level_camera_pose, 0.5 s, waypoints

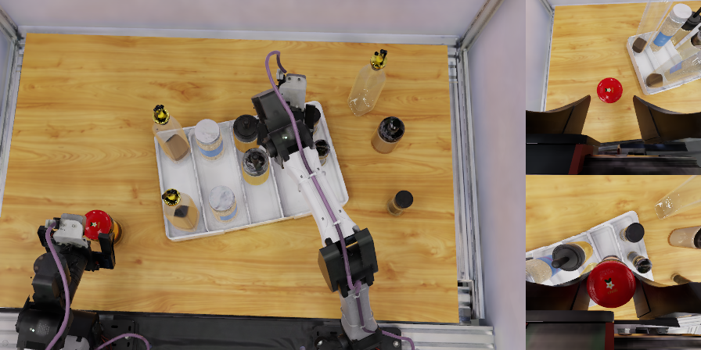R 51 1312 432, 11 85 51, 99 -5 -14, 66. L -367 1285 203, 12 48 87, 99 -2 -12, 88. Camera 1465, 0 97 25, 100 0 0
R513828358511585551599495486066 L408821301512548587599498488088

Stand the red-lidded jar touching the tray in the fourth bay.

R513820362512578562598499482053 L408823301510550586599499489088
